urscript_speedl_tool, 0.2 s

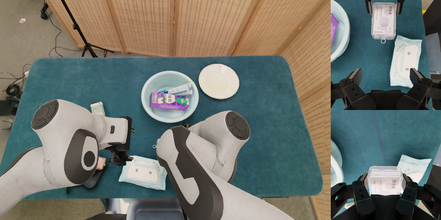R 37 704 132, -37 93 2, -6 0 -100, 57. L -121 656 131, 37 93 -1, -2 0 -100, 85. Camera 856, 0 93 37, 100 0 0

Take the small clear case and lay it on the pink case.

speedl(in_tool([-0.045, 0.000, 0.013, -0.05, 0.00, -0.07]), a=5) # right
rq_move(204) # right
speedl(in_tool([0.047, 0.001, 0.011, 0.02, 0.00, -0.01]), a=5) # left
rq_move(0) # left
